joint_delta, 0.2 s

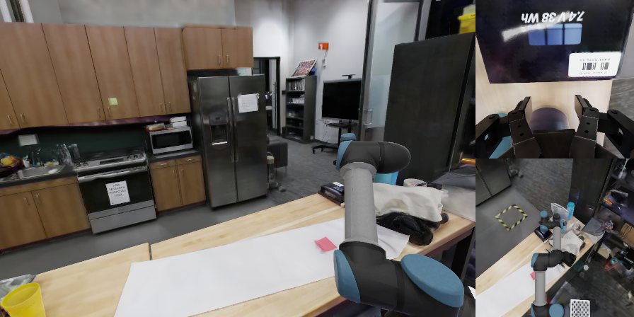R joints -182 -31 44 -109 -97 -134, 876 78 85, 12 -13 -98, 75 66 0, 55. Camera -549 255 677, 89 34 -30, 34 -94 -6

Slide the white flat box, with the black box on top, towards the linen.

R496513496490501496501
